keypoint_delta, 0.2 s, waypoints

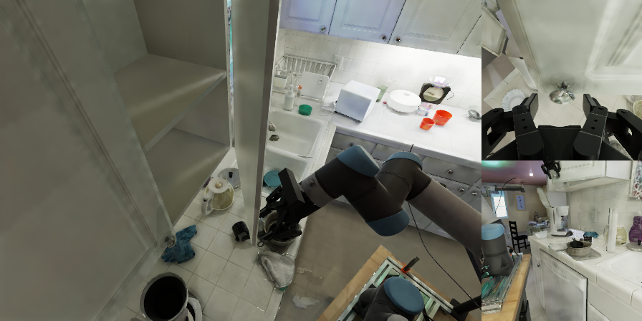R 65 580 324, -66 75 -10, -15 0 99, 56. Camera 1096, 0 72 69, 100 0 0

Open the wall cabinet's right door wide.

R500497501501500497500500506
